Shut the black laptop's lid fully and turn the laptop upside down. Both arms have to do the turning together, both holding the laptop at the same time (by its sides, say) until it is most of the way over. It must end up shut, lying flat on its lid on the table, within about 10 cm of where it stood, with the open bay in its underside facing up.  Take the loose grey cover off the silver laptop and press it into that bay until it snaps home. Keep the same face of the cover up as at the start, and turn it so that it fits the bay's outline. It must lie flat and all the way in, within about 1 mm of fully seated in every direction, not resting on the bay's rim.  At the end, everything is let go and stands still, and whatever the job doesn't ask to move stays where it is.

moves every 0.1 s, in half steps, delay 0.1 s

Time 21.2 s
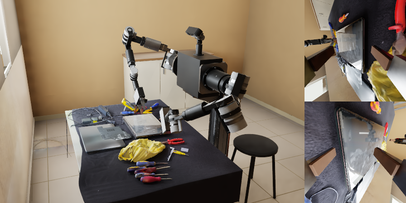C519 R484692736527568432525427437073e449573836 L514682651482562577514579440075e578601533

L504554564e424516539
L506520525e471506516
L504504505
hold
hold
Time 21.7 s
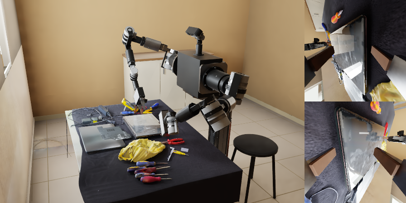C519 R484692736527568432525427437073e448573836 L514691662483564575514577438075e563604541

hold
R504510492 L497508505
R509516482 L494516513
R508512487 L495514512
R505508490 L497510511
R506508487 L494508513
R506506487 L495504512
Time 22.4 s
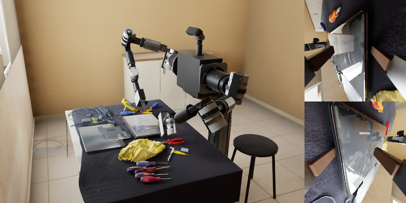C519 R485695733527568432525427437073e447575832 L513694665483564575514577438075e560606542

R503502491 L497500509
R500494494503500495500 L495494504503500495500
R497486497505500488500 L494486500503500489500
R493478498503502484500 L493478498508498487500
R489474497500502481500 L491474497513496487500e525540481
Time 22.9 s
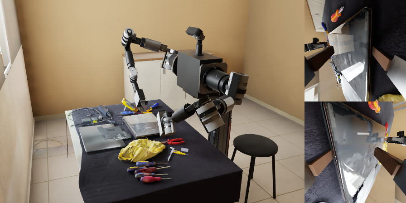C519 R486693731531568433521427435074e448575830 L512693666487563576519577439076e558606543

R491480497497502484500 L492480496511496488500e522538484
R489480497497502484500 L490480495513496489500
R487476500496502480500e497510522 L487476494515496489500
R487474498494504481500 L489476493517494486500
R491486499496504489500 L492486496510496492500
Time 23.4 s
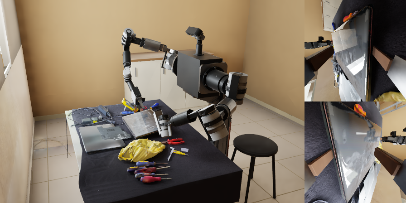C519 R483687731542559431507422437075e447576836 L509686665492554584531581451076e564615540

R491486499496504487500 L492486494510496492500
R487478498494504481500 L487478492515494489500
R482476497493506479500 L484478490518492490500e524544490
R489484497496504487500 L492486494513496494500e521536493
R489486499494504487500 L492488494514494491500
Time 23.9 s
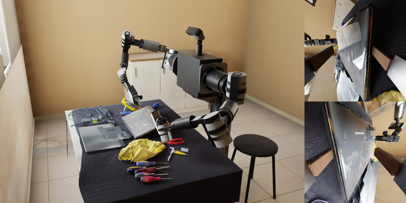C519 R480682731547549427493419441075e446582842 L507681663492543590540584463076e569622538

R485478499491506480500 L486478490518492490500
R482476497491508478500 L486478490518492490500
R489486499494506487500 L492488494510494492500
R487488500494506487494 L491490492512492492493
R481480500491510478494 L486482488520488489493
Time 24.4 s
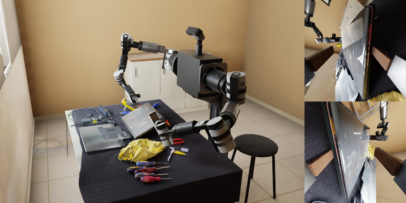C519 R477677731550536421478418448074e445590849 L504677661489531594549584478075e573629536

R483486499492510482500 L488486489516490493500
R483488499492508482489 L488488489516490491489
R481486500491510478490 L487486487519488487490
R481488500493512479487 L488490489517488488487
R484488501494510481489 L488490489515488489488
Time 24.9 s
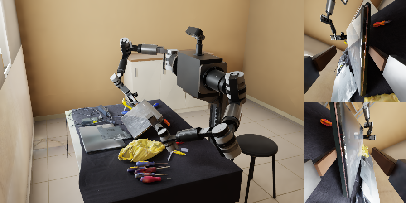C519 R472673731548520415457420458061e444599855 L500673658481516597559580498063e579636535

R487492500495508485487 L491492492510490492486
R494496500497506490489 L497498497507492496489
R496496499498504492495 L497498497505494496495
R496496499498502492500 L497498497505496496500
R496498499 L497498499
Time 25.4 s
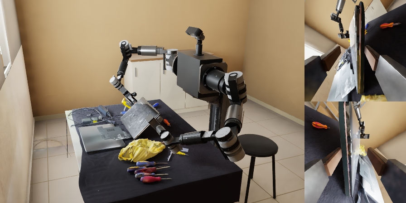C519 R470672731545511411446424463047e445605858 L499672656474510596564576510049e583641535

R496498499498504494490 L497498499503496497489
R496496499498506492490 L497496497505494496490e517520501
R496496499496504493495 L497498497505494496495e519522500
L499500498503496497500
R496498499498504494491 L499498496505496496490
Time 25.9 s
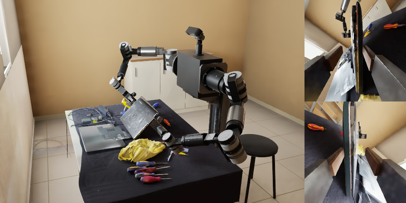C519 R469671731543507410441426467039e445608860 L498671656470507595566574516040e586644535

R496498499499506492491 L497498497509494495491
R498498501498504494495 L497500499505496496500
R496498499498504492491 L497500499505496496491
R495498497499504490491 L495498497506496494491
R497498499500502494500 L497500499503498497495
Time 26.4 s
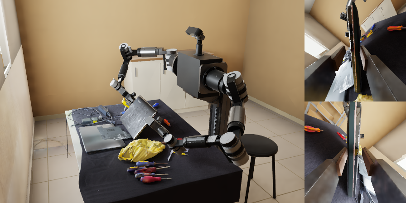C519 R468671731539503408435430470026e445611862 L497671655466503594568570523028e589647536

R498498501499504496475 L500500500504496499474
R498498501498506494475 L500500500506496498475
R500500500499502496479 L500498500504498499483
R500498500497500499480 L500498500500500500484
R500498500498500501480 L500498500500500500484
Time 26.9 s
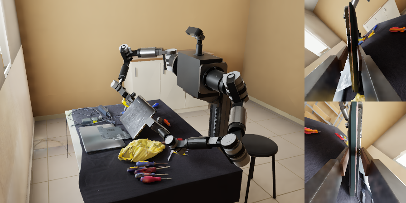C519 R467671731537500407431433473021e446613863 L497671655463500593569567527017e590649536

hold
hold
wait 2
R504488501504500492490 L503488501504500492490
R507476502507502483490 L504478501508502485490
R507474502506502481490 L504474501507502483490
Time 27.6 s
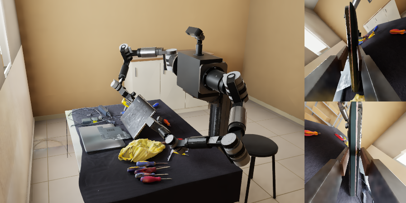C519 R468669731536500407428436472021e446612863 L497669654463500593572564528017e590648536

R505482503505500488490 L503482501505500488490
R507482502505500484490 L505482503505502484490
R511476503509502476490 L507478502509502476490
R509480503508502480490 L504480501506500481490
R509482503508502479490 L507482502508502479490
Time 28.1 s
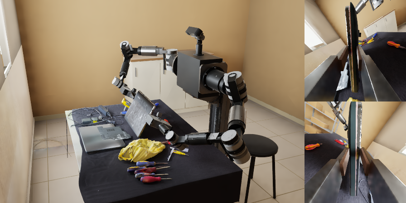C519 R470664731535500406418452469020e447607865 L498664655465500593582548531017e590643534

R514480504510502472490 L507480502512504471490
R514482504511502469490 L507484502511502469490e501490497
R514486504511502469490 L508486504511502469490e503494497
R514488504511502469490 L509490503511502469490
R514490504511502469490 L509490501511502469490
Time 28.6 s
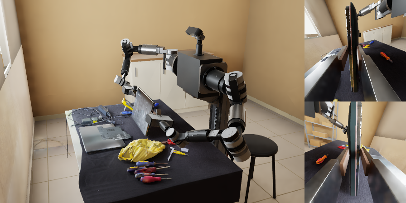C519 R473660733533501405408479468020e447602866 L500660655466500594592520533017e589639533

R514494504510502467490 L508494504511502469490
R514498504510502467490 L508500504511502469490
R514502504511502469490 L509502503511502469490
R516504503510502467490 L508504504510504467490
R516510503510502467490 L507508502510504467490
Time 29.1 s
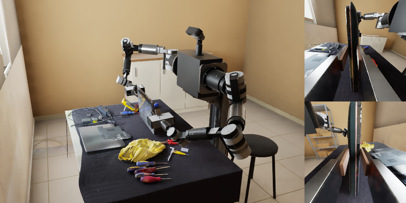C519 R477659734530501405405511470020e448600866 L502659656468500595594488531016e588635532

R514514504510502467490 L507512502509502470490e503508501
R514518504510502467490 L509518503509502470490e503514503
R514522504510502467490 L509524503510502467490
R514522504509502470490 L508524504509502470490
R514524504508500472490 L506524504508502472490
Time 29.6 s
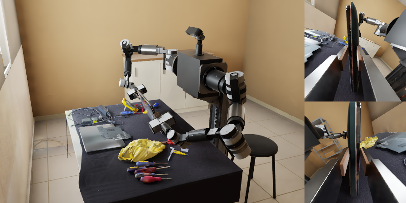C519 R481664735528501404413542475020e447602865 L505664657471500596587458527016e587636532

R509520503505500477490 L505518503506502479490
R509520501505502482490 L504520501506502481490
R509524501506502479490 L505524503506500479490e501518504
R509526503505500477490 L505526503505500477490e501518504
R507516502504500486490 L504516501506502485490
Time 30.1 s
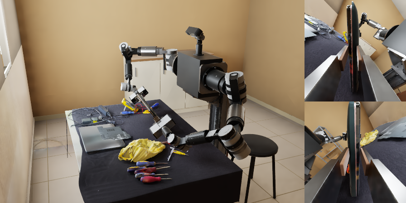C519 R483670736527500404423560478020e446607863 L506670657472501596577440523016e586637533

R506516500505500490505 L503514501503502491505
R507520502504500486500 L503522503502500487500
R505516503502500493507 L503516503501500491507
R502510499 L503508501
R502506499500500500514 L501506502500500500514
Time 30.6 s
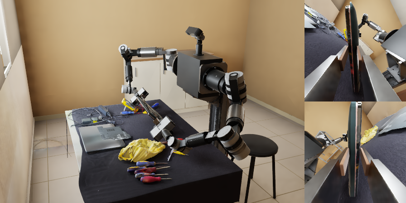C519 R484673736527500404429567480020e445610862 L506673657472500596571432521017e585638534

R502506499 L500506500500500500505e505514503
R497508499513510494494 L496510499492490490495e522508495
R497510497523520493489 L492514501485480480500
R492510496525522492495 L491510499485480480500
R488514495526520489500 L487514498482480478500
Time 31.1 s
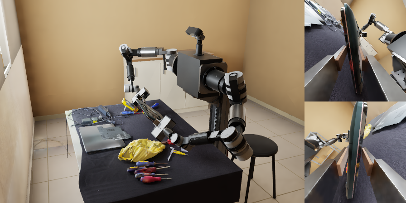C519 R483676735517511402430571496025e447611866 L505676657464511593562429533023e588639533

R489512493524518490504 L485514501484480478504
R489512491524518490500 L487512500484482478500e496490499
R489514491525516486506 L488514502486486475507
R489516493524516484505e481456456 L486516502488486477506
R491520492524512484507e471422425 L486516502488488475508
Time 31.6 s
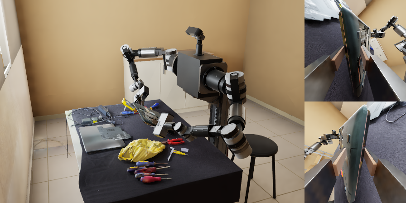C519 R480680733502534406440576526033e449612871 L501681657453534582537424553031e586633532

R495524491526508483505 L486518502487490473506
R494520489524508482507 L484518503488492475508
R497518490522506482506 L486516502489492474506
R495518491522506482507 L486518502491494473507
R497518490520506483505 L487518504492496475506
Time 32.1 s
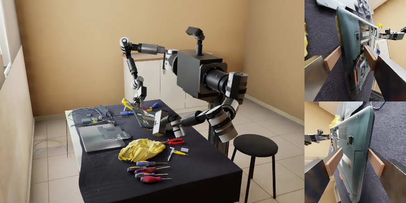C519 R478686731502555416457576549047e444594852 L498686658458554573511424563047e569613537

R498518492518504484507 L489516504492496475508
R498518492515502482506 L489516504494496477506
R497514490513502483508 L489516504496496480508
R498514492514502485506e503474465 L490514503496498480506
R498512492512502486508e503482470 L491512505498498480509e459446547
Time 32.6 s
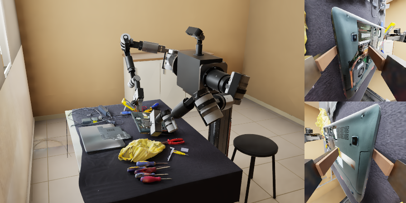C519 R477691729510567426471573562063e444586843 L495691659470566568493427568063e555596547

R497512490510500486506 L490512503498498482507e459450549
R496512493508500487500 L494516502499500484500
R496512495506502485500 L494516500499500485500
R499512496503502491500 L497514499499500492500
R497512499 L497512499
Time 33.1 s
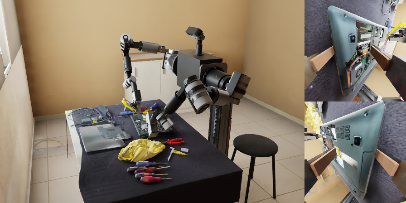C519 R477695728519571432480571568071e444587840 L493695660481571568482430569072e547587557

R497506509 L501506491
R495500516 L505500482
R497490516 L503490482
R497478511 L502480487
R496478508 L501480491e506468506
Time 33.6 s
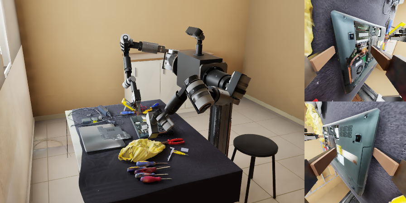C519 R476694730519571432481571568071e444587843 L494694658481571568482429568072e548585556

R497482505500502500477 L499480490e506470506
R499484503500502500477 L500476487502498499500
R500484500500500500492 L499476485
R500482500 L498476486
R498482501 L498476488502498499500
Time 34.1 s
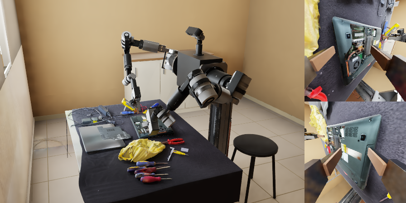C519 R476689731519571432480571568049e446583845 L495687655481570569481429568072e551579556

R498482501 L500476487
R500482500 L499478485503500501500
R500488500 L498484488
R498488501e504498511 L499484490e507474508
R499484503e504496513 L498478488e509470510
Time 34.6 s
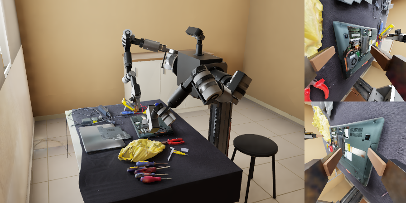C519 R476684731519571432480571568049e447579846 L495681652481569570482427566072e555574554

R498482501 L498476486502498499500
R500482500 L498476486
R500482500 L499476485
R498482501 L500476487503498501500
R498482501 L498476488
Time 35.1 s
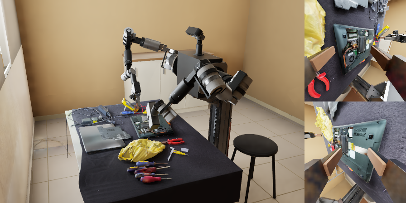C519 R476679731519571432480571568049e449577848 L495675649480568571482426565072e558568555

R500486500 L499484490e505478509
R500496500 L498494494e499484511
hold
hold
hold
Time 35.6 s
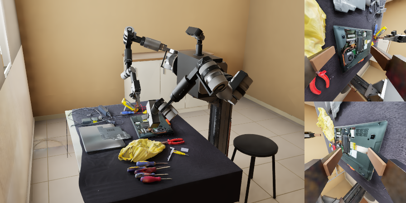C519 R476677731519571432480571568049e449575848 L495672647480567571482426565072e560565555

R492502494e499504496
R473510475501498502500e491518484
R451518453e482538470
R430524434499496503500e476554459
R422528422497494503500e473568450
R416530418496496501500e476578447
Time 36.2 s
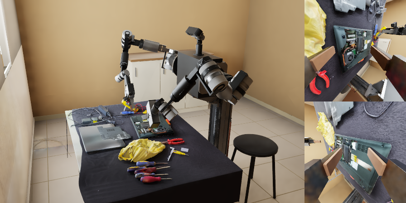C519 R463681719519571432477571567049e445584842 L495672647480567571482426565072e560565555

R416532418495496497500e480586445
R425532426494498496500e485586446
R433534438496500495500e491582453
R447530452496500495500e495572459
R462524466496500495500e499554471
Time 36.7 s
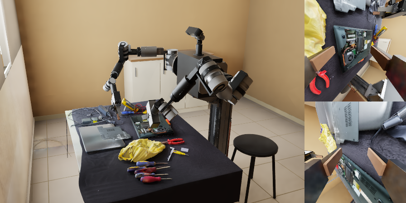C519 R442689700523567430477574563049e441605828 L495672647480567571482426565072e560565555

R475516483e501532483
R491508492e500512494
hold
hold
hold
